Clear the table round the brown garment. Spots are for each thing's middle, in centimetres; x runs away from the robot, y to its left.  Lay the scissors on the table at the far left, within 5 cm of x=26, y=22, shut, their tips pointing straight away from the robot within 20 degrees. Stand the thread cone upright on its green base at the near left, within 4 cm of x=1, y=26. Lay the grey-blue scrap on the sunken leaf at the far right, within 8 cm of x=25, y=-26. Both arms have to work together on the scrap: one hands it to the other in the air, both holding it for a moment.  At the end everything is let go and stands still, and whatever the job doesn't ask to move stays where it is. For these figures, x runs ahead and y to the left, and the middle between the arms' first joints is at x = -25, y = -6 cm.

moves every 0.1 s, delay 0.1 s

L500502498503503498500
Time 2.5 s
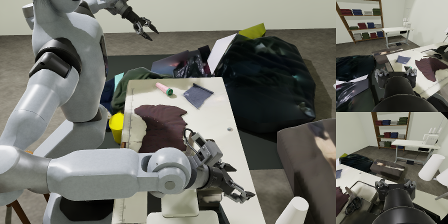C540 R554675376574560532539501408090e409628345 L484673598576559473467499406090e343640587

L501503497505505496500
L500507494509509493500e494489496
L501508491513513490500e494491494
L500513489517516488500
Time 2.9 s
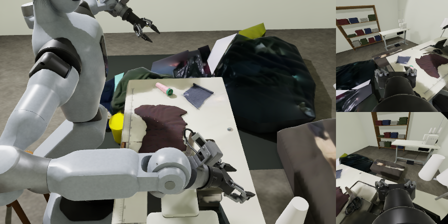C540 R554675376574560532539501408090e409628345 L485674597578555471458513410090e342639586

L501514487520519485500
L501514487520519484494
L502514487520519484494
L502514488520519484493
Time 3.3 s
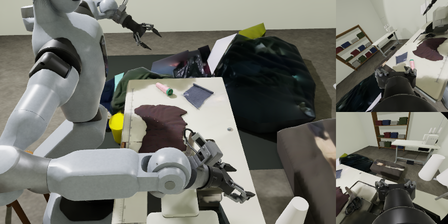C540 R554675376574560532539501408090e409628345 L486679591581547464443548434088e341642584

L502514488520519484500
L503513489520519484500
L503512489520520484500
L503512489520520484495
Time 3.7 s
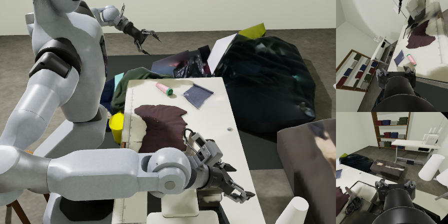C540 R554675376574560532539501408090e409628345 L486684586579541454443577472083e344648584

L505513483518519484500
L504506494511510490500
L496516483516519489500e531369567
L493522474522526486500e537415552
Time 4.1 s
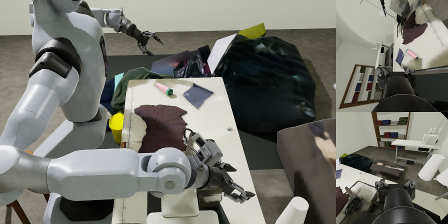C540 R554675376574560532539501408090e409628345 L489686586579538451455589497079e347639592

L493523470525531482495e535459538
L494522471526531481495e530488527
L496520477525528481495e525499520
L500517483524525482500
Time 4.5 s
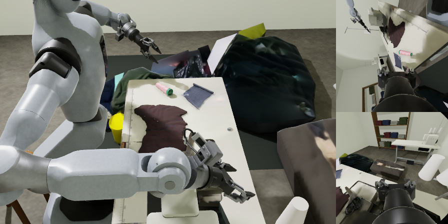C540 R554675376574560532539501408090e409628345 L488693577568540439483590539075e357623605

L503515487522522483500
L504514489522521483500e523492515
L503515488524522482494e523490515
L501517486525524482494
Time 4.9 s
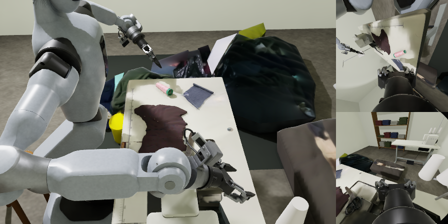C540 R554675376574560532539501408090e409628345 L489700572558546432523571567073e366622611

L502516485525524481493
L503515485525524480500
L502514486523523482495
L502514486522522483500
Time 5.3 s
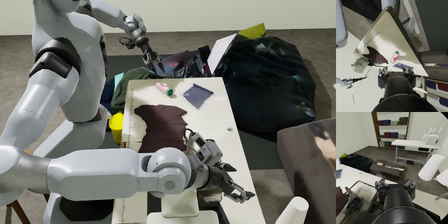C540 R554675376574560532539501408090e409628345 L489707567548557433562531572066e373621615

L502510489517517486500
L502507490512512490500
L501505495508507494500
L500502495504504497500
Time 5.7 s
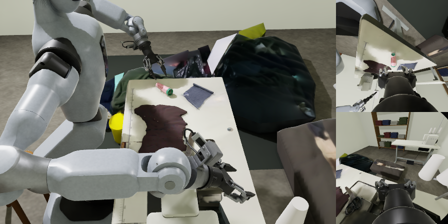C540 R554675376574560532539501408090e409628345 L490712564545564437580503560064e377621617

hold
hold
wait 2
L505504492
L510510485500498500500
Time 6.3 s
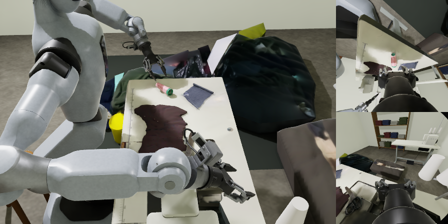C540 R554675376574560532539501408090e409628345 L490712562545564438581500558064e378621617

L509517480499497501494
L507522481499498501494
L503520488500499501491
L500518496500500501494
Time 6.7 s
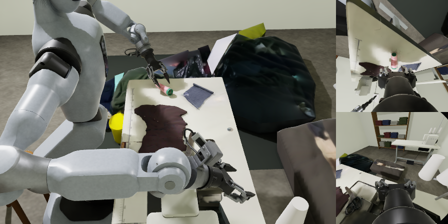C540 R554675376574560532539501408090e409628345 L494719556547564439580500561059e385620620

L499511501
L499505502
L500501502
hold
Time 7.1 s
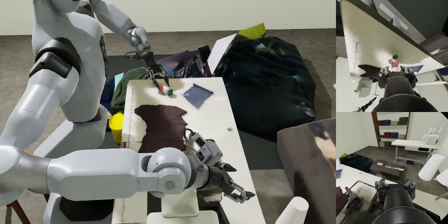C540 R554675376574560532539501408090e409628345 L494722555546564439580500560055e389620621

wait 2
L499502501
L499504500
L500505500
L500505500
L500505501
L500505501
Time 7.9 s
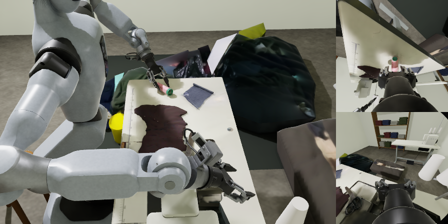C540 R554675376574560532539501408090e409628345 L494724555546564439580500560055e390620621

L500505500
L500505500
L499505500
L500505501
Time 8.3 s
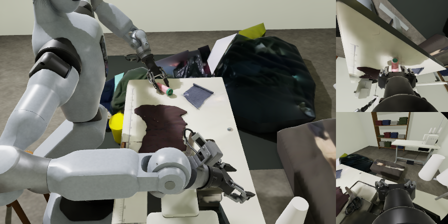C540 R554675376574560532539501408090e409628345 L494726555546564439580500560055e392620622

L500505501
L500505500
L499505500
L499506501
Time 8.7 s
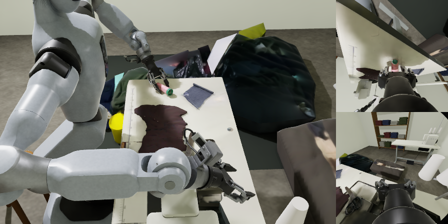C540 R554675376574560532539501408090e409628345 L495727555546564439580500560055e393620622

L500500500500500500500
L500500500
hold
hold
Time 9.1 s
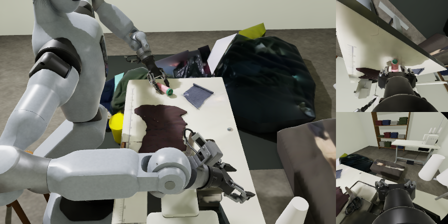C540 R554675376574560532539501408090e409628345 L495727555547563438580500560055e394620622

L500499500500500500460
L500498500500500500460
L500498501500500500460
L500499500500500500468
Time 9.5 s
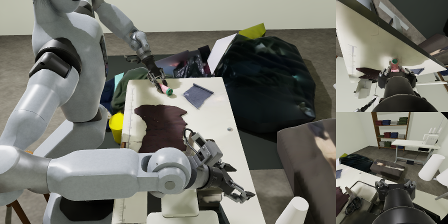C540 R554675376574560532539501408090e409628345 L495727555547564438580500561033e394620622

L501499499500500499468
L501499499500500499468
hold
hold
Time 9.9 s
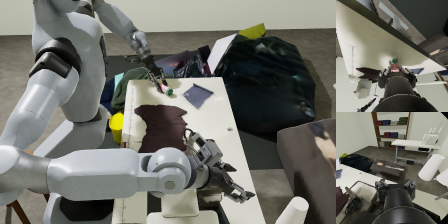C540 R554675376574560532539501408090e409628345 L495726555547563439580500561033e393620622

hold
L499490500499498502490
L498481501498496504490
L500478501491487511490
L500482501486478518490
L497484501484474522490
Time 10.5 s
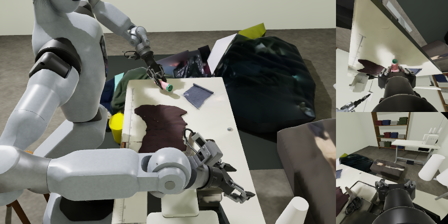C540 R554675376574560532539501408090e409628345 L494720555547564440569516571033e386621620

L496482501483473523490
L496482501483473523490
L496484502483473523490
L494485502483474523490
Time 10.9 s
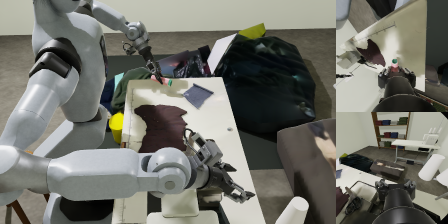C540 R554675376574560532539501408090e409628345 L492714556548566443524553581033e378622617

L492487503484474523490e488493495
L491489503484473523490e491487496
L488493503484474524490
L486495505483474524490
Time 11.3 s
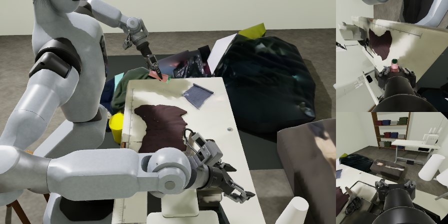C540 R554675376574560532539501408090e409628345 L489709558547569445471571564033e372620615

L486495506483474523490
L485498507484473524490
L485499507484473524490
L486501506484474524490e488505493
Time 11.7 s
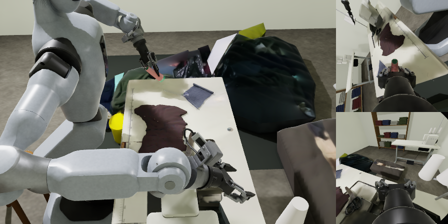C540 R554675376574560532539501408090e409628345 L484708560544571445428565525033e369616613

L487502506484473524490e487511493
L491503505483472523490
L490507505483473524490
L493512504484475523490
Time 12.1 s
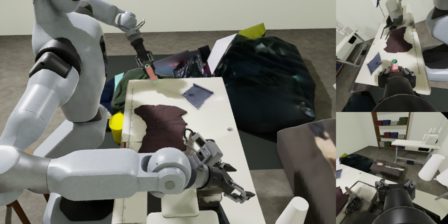C540 R554675376574560532539501408090e409628345 L479708562541572444409535478033e365618611

L497514502486477520490e504510503
L498513501490484515490e503513502
L500509500493489510490
L501509501496495505490
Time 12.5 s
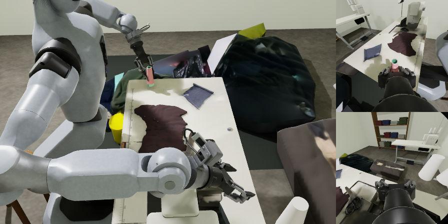C540 R554675376574560532539501408090e409628345 L477713562538573443414505449033e367620611

L501510501
L501506501
hold
hold
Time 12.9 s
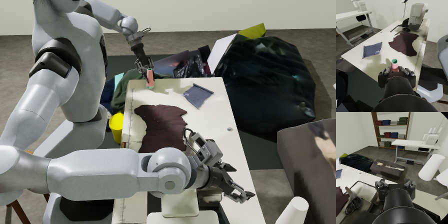C540 R554675376574560532539501408090e409628345 L477716562538572442416501446033e368620613

hold
L501502501
L501504501
L500505500
L500504500
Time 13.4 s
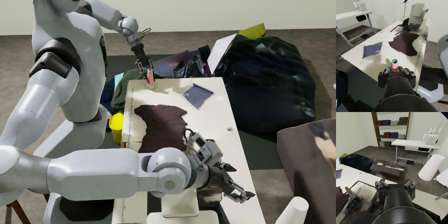C540 R554675376574560532539501408090e409628345 L478717563538572442416501446033e369620613

L500503500
L500504501
L500500500
L500500500
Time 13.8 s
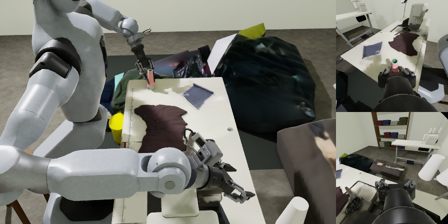C540 R554675376574560532539501408090e409628345 L478718562538572442415502447033e370620613

hold
hold
L500500500500500500526
L500500500500500500526
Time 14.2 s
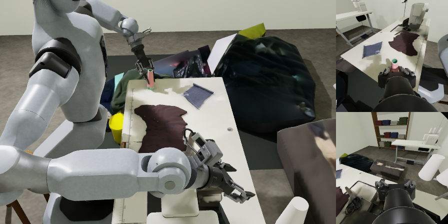C540 R554675376574560532539501408090e409628345 L478718562538572442416501446034e370620613

L500500500500500500523
L500500500500500500508
hold
hold
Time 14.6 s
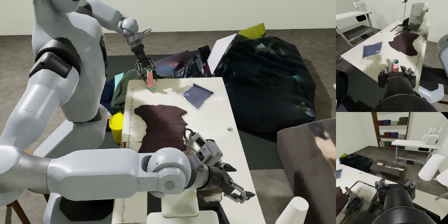C540 R554675376574560532539501408090e409628345 L478718562538572442416501446057e369620613

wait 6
R497502507499497501500 L496492506
R493504514499494502500 L491484513
R489507525498491504492 L493471522
R486509531497488505492 L497461527501499500500
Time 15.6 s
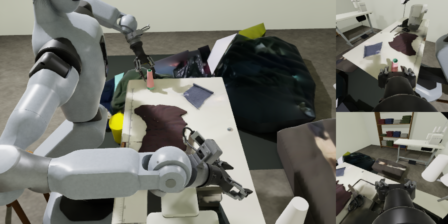C540 R552676380571561536544501410089e410627345 L475713565537572442415501447057e366620611

R482510540497485506487 L519458524502496500494
R480513543496483507491 L537459518503494501495
R478517545496482507487 L551469507504495502493
R477519543496481507491 L557479504504495502495
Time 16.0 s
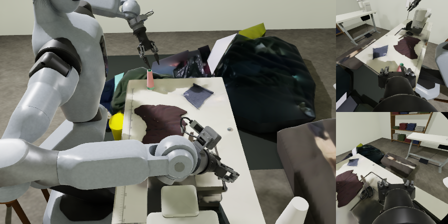C540 R545681396556569546563502422075e415623345 L484698573539575446419500442053e367621612

R475524540495481508487 L559496497503495501494
R475526537495482508491 L559508495503494501500
R474532533496482508488 L555516492503495503495
R473536528496482507492 L555517492503495503500
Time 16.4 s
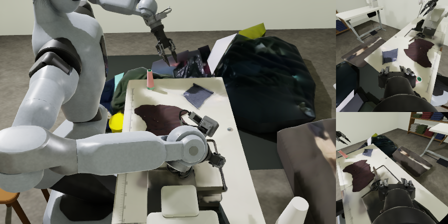C540 R535689412535576554581505441060e426615346 L508697572541578453424501435048e389621620

R473540522496483507488 L556519493503495503494
R474542521496483508491 L555519493503495503500
R478543519495483508488 L550527492503495503494
R482542518495483507492 L545535491503494504500
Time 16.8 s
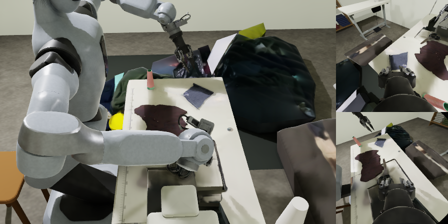C540 R525705423513582556592510463047e439608349 L531704568542581459428501430042e415620623

R487537514497486506491 L530539492503495504495
R492532511497489506494 L520538493503496503500
R496522507498493504495 L509530496502497502500
R498514505499496502500 L504520496
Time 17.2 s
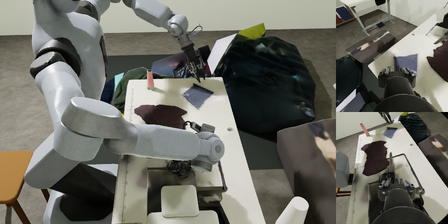C540 R521718429496585553597516481037e455605356 L543718564541584465433502426038e433620621

R500507502 L502509500e508495498
R500502501 L500504500e505494499
hold
hold
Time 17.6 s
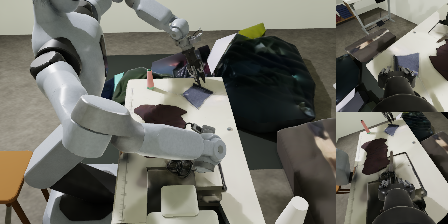C540 R520721429494585553597518483035e459606358 L544721563541585466433502425038e437620620

hold
hold
R501501499 L501501500
R501502498 L501502499
R500504497 L501503499
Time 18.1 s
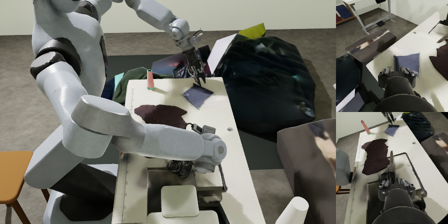C540 R521721429494585553597517483035e459606358 L544721563541584465434502425038e437620620

R499504497500501500500 L500503498
R499504498 L501504499
R498505499 L501504498e506495498
R498506500 L501504499e506494498
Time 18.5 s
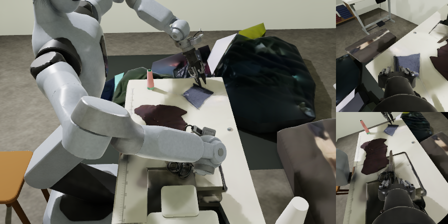C540 R521722428495585553597517482035e459606358 L544722562541584465434501425038e438620619

R498505500 L501502500
R499504501 L501502500
R499504502 L501503499
R499505502 L501504498
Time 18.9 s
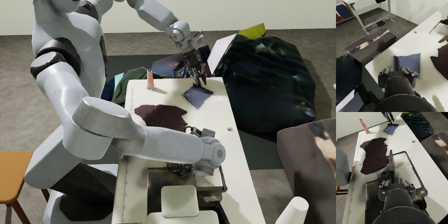C540 R521723429495585553597517482035e459607358 L545723562541584465434502425038e439618619

R499504502 L500504499
R499504502 L500503499
R499504503 L500504499e506494498
R499505503 L500504499e507493497
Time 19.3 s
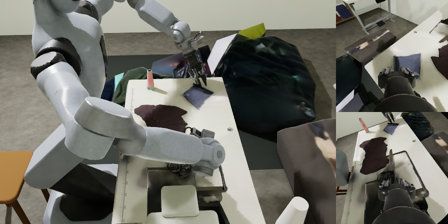C540 R520725429495585553597517482035e460607358 L545724561541584465434501425038e440618619

R499504503 L500503501
R500504503 L501503501
R500504503 L500503500
R500504503 L500504500
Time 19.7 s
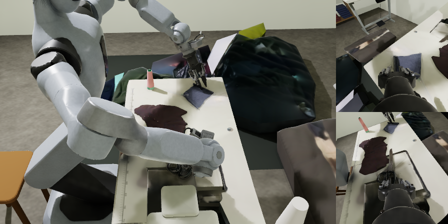C540 R520726430495585553597517482035e461608359 L545725561541584465434502425038e442617618

R499503502 L499504500
R500503502 L500504500
R499504503 L499505500e505496498
R499505503 L499506500e506495498
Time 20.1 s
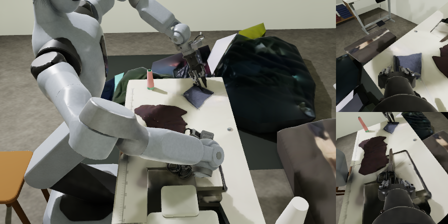C540 R520728431495585553597517482035e462608359 L546726561541584465434502425038e442617618

R500500500 L500500500
R500500500 L500500500500500500500
hold
hold
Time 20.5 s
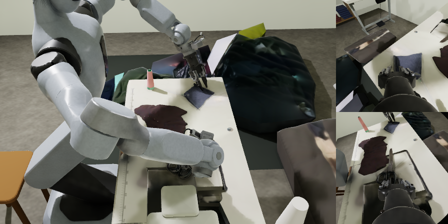C540 R520728431495585553597517482035e462608359 L546726561542584465433502425038e444615617

R500500500500500500465 L499502501500500500463
R500500500500500500465 L499502501500500500463
R500500500500500500476 L499501501500500500475
R499501500500500500486 L498502500500500501492
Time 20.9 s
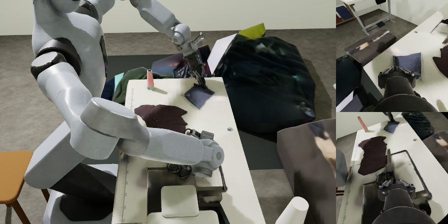C540 R520728431495585553597517482014e462608359 L546726561542584465434502425009e444616617

R499501500500500500486 L499501500500500501492
R499500500500500500486 L499500500500500500492
hold
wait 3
R500489503 L500489500
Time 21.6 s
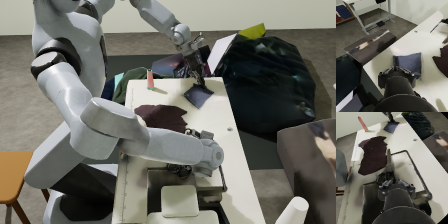C540 R520728431495585553597517482014e462608359 L546726561541584465434502425009e443615617

R500477506500501500490 L500478500
R503470527501510500490 L503462499
R503471546502517500490 L503453498
R498475560503518501490 L504448498
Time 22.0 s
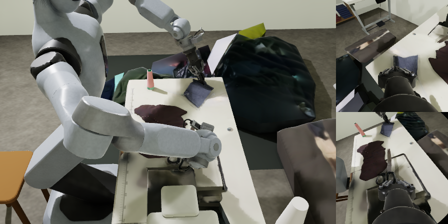C540 R521721437500585553594518471014e459607358 L545717561541585465434501425009e439613619

R497479563503518501490 L503448499
R496487565502519501490 L503448501e487485502
R494492566502520502490e527496519 L503448503e488484501
R493497567503519502490e537495527 L501454507501506500492
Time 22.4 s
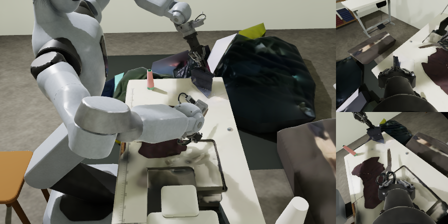C540 R522714461516584553580520443014e463607360 L545698561541584465434501425009e434609620

R495500565502519501490 L500459508502512501492
R495502564502519502490 L502463513503516501492
R494501566502518502490 L502464513504518501492
R496501566502519501490 L502466516504518501492e515469488
